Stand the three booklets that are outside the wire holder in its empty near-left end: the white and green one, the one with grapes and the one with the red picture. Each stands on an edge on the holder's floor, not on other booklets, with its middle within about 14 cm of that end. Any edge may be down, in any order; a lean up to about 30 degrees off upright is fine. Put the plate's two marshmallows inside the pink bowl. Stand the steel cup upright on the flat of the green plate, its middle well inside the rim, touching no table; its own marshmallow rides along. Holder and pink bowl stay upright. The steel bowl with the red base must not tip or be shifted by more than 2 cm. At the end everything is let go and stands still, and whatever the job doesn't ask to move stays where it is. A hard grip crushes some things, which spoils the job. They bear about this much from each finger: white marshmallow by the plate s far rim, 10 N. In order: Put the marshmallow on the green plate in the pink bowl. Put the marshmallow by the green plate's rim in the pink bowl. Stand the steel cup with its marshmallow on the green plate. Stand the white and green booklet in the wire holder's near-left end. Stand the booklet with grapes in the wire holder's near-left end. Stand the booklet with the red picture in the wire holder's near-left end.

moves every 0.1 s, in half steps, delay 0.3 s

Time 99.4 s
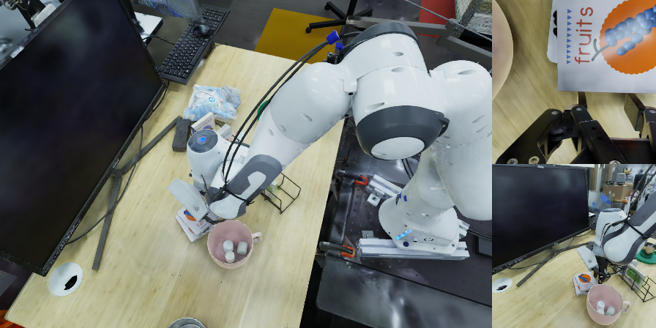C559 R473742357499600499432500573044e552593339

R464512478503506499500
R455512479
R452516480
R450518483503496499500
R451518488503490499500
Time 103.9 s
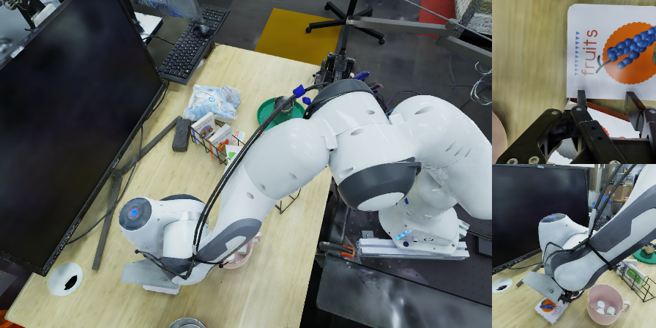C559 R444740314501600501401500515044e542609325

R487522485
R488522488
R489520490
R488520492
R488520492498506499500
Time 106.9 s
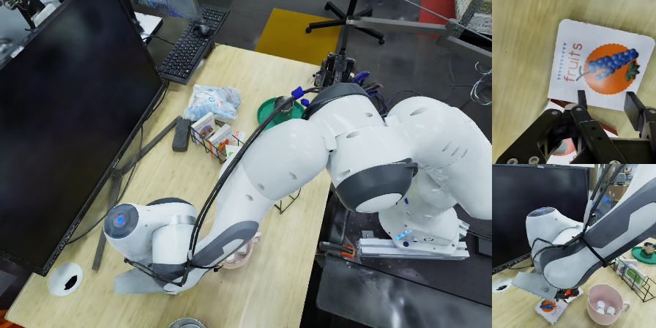C559 R438735309499600502400499494044e541611325

R480490495504438502500
R481490493504438502500
R483488494504438502500
R481486493504438502500
R481484493504438502500
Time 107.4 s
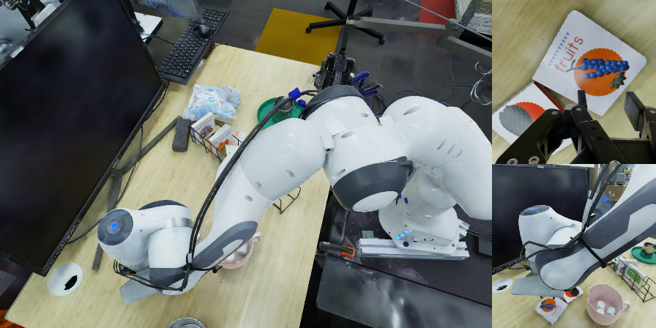C559 R434733307496600504409498459044e540613326

R477482493504438502500
R476480491504438502500
R472476489504438502500
R468476487504438502500
R467476485504440502500
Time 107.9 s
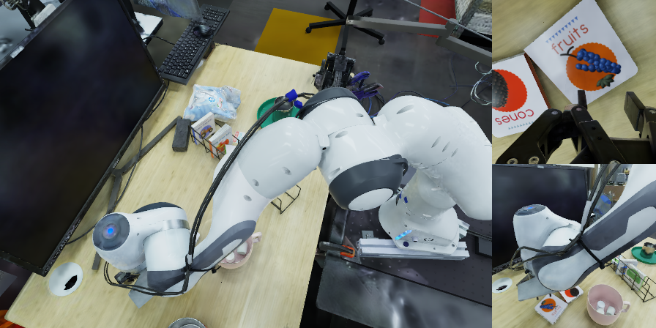C559 R430732305493600504429498430044e539615327

R469478485502446501500
R473482487502452501500
R476486491503458499500
R479490492504462500500
R484492492502470501500
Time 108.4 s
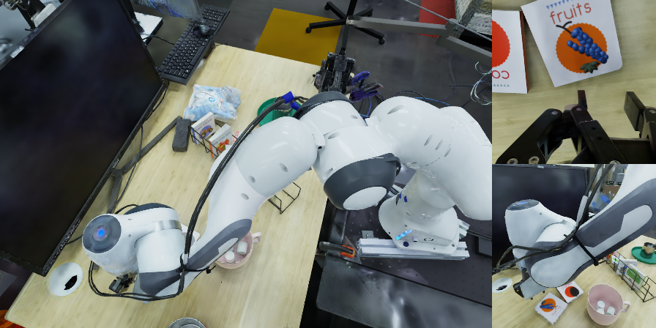C559 R425729302490599503456499410044e538618328

R486496491502470501500
R490500493502470501500
R491502496504472502500
R495498497503480499500
R496496498502486501500
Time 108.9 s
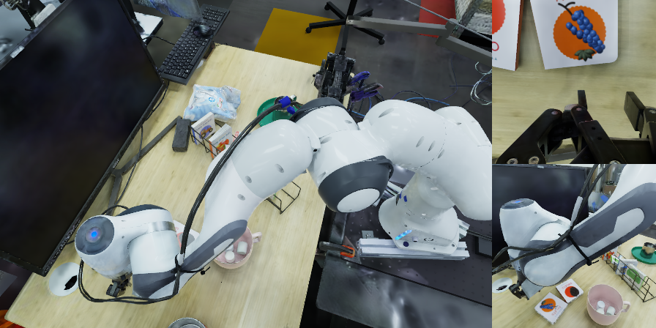C559 R421729301489599502472499404044e536621329

R499492497502488501500
R501490498502490501500
R501488498500490500500
R501488498500492500500
R501490498500494500500
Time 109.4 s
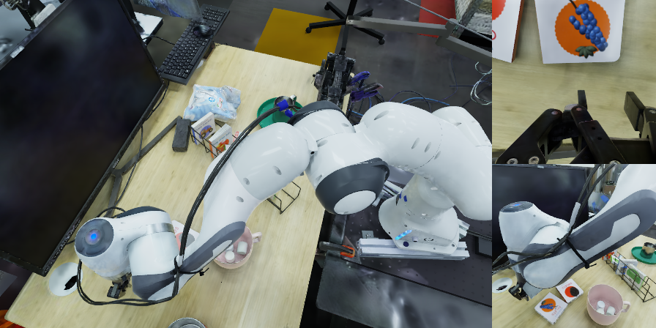C559 R420731300489599503479500402044e536623329

R502492501
R504494500
R504494500
R505496503
R505496503
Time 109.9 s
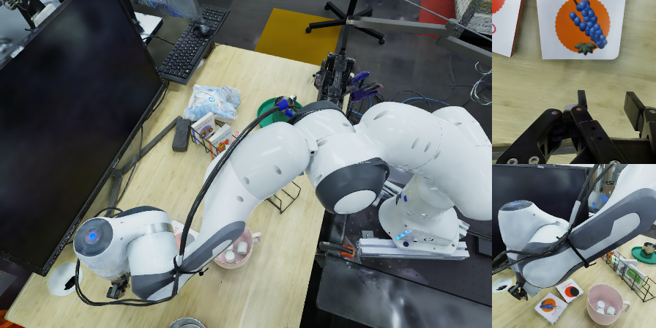C559 R420730300488599502482500402044e536623329

R505496503
R506498501
R506500501
R506500501
R504502500
